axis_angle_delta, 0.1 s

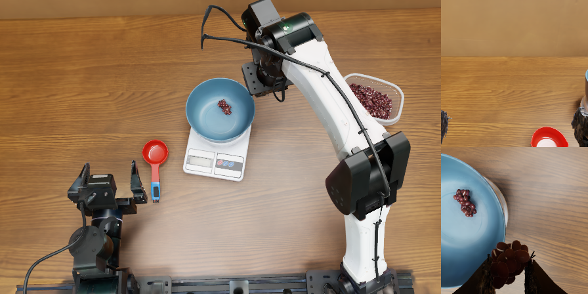R 423 -66 180, 18 6 -98, 28 -96 -1, 18. L 245 256 186, 99 2 -11, 2 -100 -1, 94. Camera 26 31 913, 33 0 -94, -3 -100 -1

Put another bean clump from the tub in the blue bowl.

right position: -0.3 3.4 -1.6; rotation: -0.12 0.24 0.96 4.7; gripper: 0.5
left position: 0.0 0.0 0.0; rotation: 0.11 -0.99 -0.01 0.1
